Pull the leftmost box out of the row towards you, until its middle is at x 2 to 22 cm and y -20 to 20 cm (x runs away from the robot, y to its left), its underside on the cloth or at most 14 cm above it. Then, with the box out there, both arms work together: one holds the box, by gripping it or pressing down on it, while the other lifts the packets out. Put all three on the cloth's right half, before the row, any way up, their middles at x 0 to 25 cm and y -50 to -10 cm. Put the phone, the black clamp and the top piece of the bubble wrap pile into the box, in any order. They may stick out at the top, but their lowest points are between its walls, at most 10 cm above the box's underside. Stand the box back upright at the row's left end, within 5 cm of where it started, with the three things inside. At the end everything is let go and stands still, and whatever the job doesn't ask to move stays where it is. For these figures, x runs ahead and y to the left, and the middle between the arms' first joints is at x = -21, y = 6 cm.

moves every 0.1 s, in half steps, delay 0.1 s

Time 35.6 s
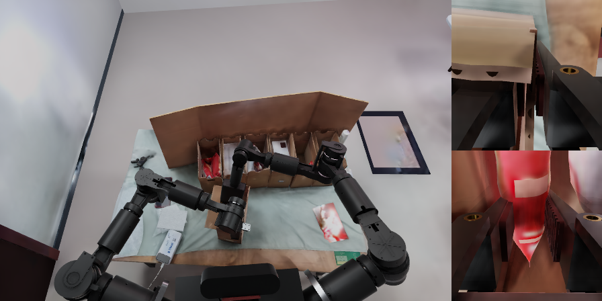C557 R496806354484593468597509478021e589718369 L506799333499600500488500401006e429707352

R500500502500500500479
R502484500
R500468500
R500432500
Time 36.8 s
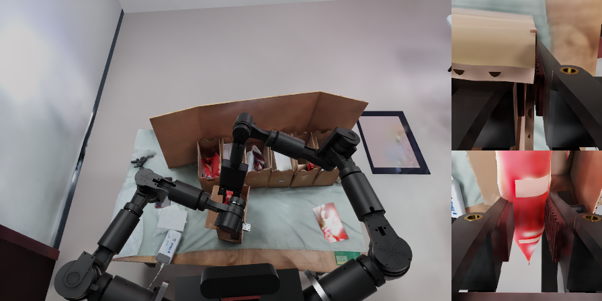C557 R497761355485594468597508478021e587696371 L506799333499600500488500401006e429707352

R519416562
R547426546
R569430515
R585432496
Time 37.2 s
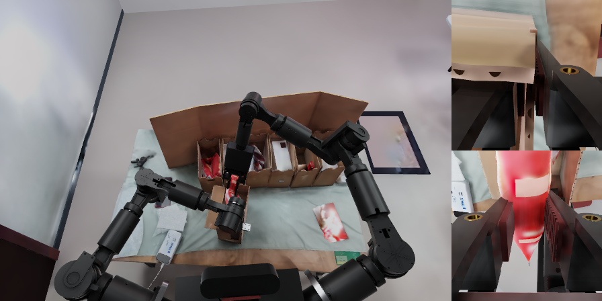C557 R506746363485593468597508477021e592687371 L506799333499600500488500401006e429707352

R587434491
R587438487
R585440486
R565454491
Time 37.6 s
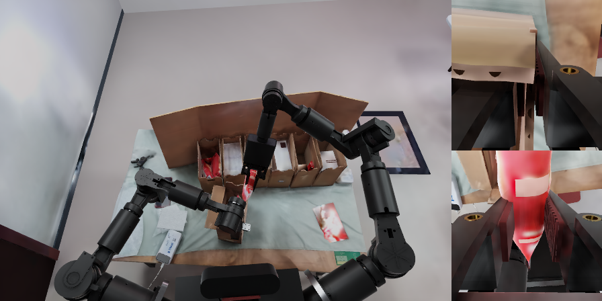C557 R524733360485593468597508477021e605683373 L506799333499600500488500401006e429707352

R542468495
R520484496
R506494498
hold
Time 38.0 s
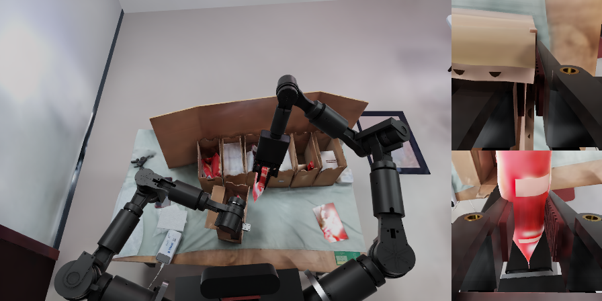C557 R529729360484594468597508477021e612681372 L506799333499600500488500401006e429707352

hold
R502504500e500504500
R508520503e506518502
R516542507498496500490e514536507
R525566510496494500490e521556508
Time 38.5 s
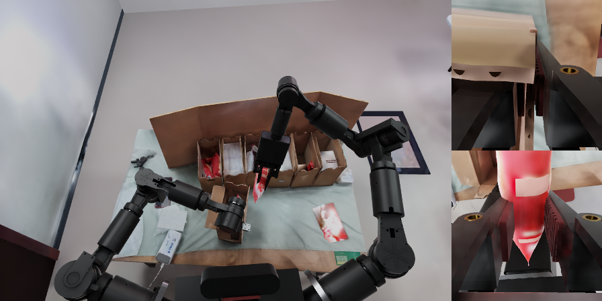C557 R531733360485593468597509479021e613685373 L506799333499600500488500401006e429707352

R533584513496494500490e532574506
R543598513496494502490e542586503
R553610510494494502490e550596496
R564620507496496500490e557600488
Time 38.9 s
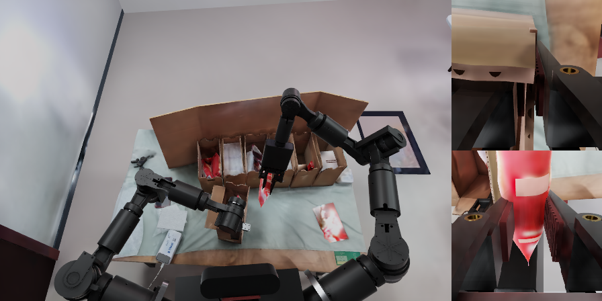C557 R538749362486593465598509484021e619698373 L506799333499600500488500401006e429707352

R572624503498496498490e564600479
R582626500498496498490e569596469
R589624495498496496490e571590461
R595620489500496494490e572582453
